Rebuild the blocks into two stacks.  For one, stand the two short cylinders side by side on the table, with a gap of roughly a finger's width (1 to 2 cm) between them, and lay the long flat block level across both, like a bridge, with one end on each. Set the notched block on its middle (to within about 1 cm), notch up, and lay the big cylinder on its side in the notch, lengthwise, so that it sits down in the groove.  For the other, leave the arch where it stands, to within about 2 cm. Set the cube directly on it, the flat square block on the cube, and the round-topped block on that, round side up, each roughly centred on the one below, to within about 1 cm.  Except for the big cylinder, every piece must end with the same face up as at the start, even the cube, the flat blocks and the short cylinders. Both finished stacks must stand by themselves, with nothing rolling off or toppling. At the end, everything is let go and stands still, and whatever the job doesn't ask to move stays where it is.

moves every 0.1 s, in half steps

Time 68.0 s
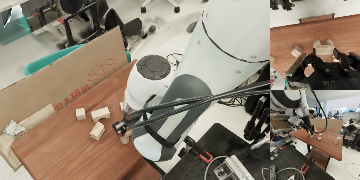C548 R493672360485597520421500439059e551523299

hold
hold
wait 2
R502504498
R502508498
R500508498
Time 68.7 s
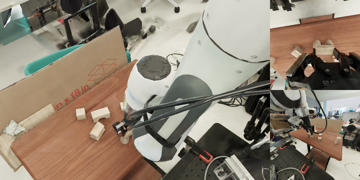C548 R493672360485597520421500439059e551523299

R500508500
R498506500500500500525
R498506500500500500525
R496506501500500500525
R496506501500500500518
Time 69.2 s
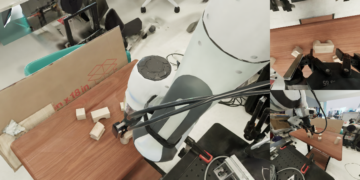C548 R493672360485597519421500439079e551523299

R496506501500500500509
R496506501
R496506501
R496506501
R496506501
R497504503
R497502503
